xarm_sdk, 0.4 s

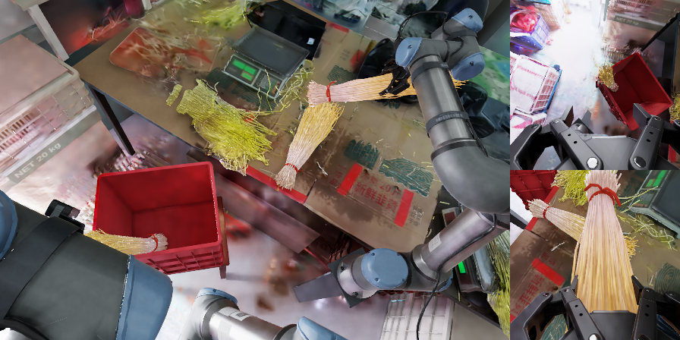R 544 -620 336, 22 31 -93, 90 -43 7, 72. L 271 397 586, 25 25 -94, 73 -69 1, 88. Camera 80 176 1060, 39 -27 -88, -41 -91 9
right.set_servo_cartesian([544.1, -620.2, 336.5, 175.5, -21.9, 66.4])
right.set_gripper_position(694)
left.set_servo_cartesian([270.7, 397.2, 586.3, 179.6, -20.7, 46.8])
left.set_gripper_position(850)

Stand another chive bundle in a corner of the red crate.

right.set_servo_cartesian([608.0, -493.7, 331.7, 177.4, -14.0, 76.6])
right.set_gripper_position(315)
left.set_servo_cartesian([270.7, 397.2, 586.3, 179.5, -20.6, 46.9])
